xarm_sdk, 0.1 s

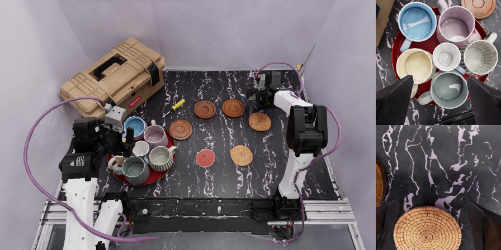R 480 -297 32, 55 6 -83, 12 -99 1, 91. L 199 272 234, 74 -27 -62, -34 -94 0, 70. Camera -172 28 947, 52 2 -86, 0 -100 -2
right.set_servo_cartesian([479.5, -296.9, 31.7, 179.6, -33.8, 7.0])
right.set_gripper_position(844)
left.set_servo_cartesian([199.4, 272.5, 233.6, 179.9, -51.7, -19.6])
left.set_gripper_position(652)

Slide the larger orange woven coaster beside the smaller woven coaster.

right.set_servo_cartesian([479.5, -296.5, 31.5, 179.7, -33.7, 7.0])
right.set_gripper_position(850)
left.set_servo_cartesian([199.4, 272.4, 233.4, 179.8, -51.6, -19.6])
